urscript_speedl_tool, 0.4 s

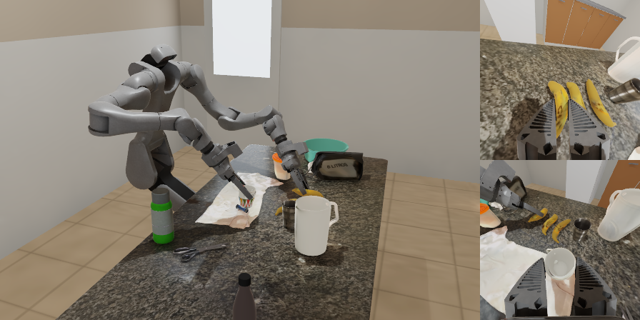R 27 704 1564, 60 79 13, 19 2 -98, 79. L 288 776 1731, 40 75 -52, -54 -27 -80, 30. Camera 829, 0 34 94, 100 0 0

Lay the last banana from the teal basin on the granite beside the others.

speedl(in_tool([0.078, -0.102, 0.063, 0.23, 0.01, -0.28]), a=5) # right
rq_move(96) # right
speedl(in_tool([-0.037, -0.010, 0.050, 0.01, -0.01, 0.04]), a=5) # left
rq_move(192) # left
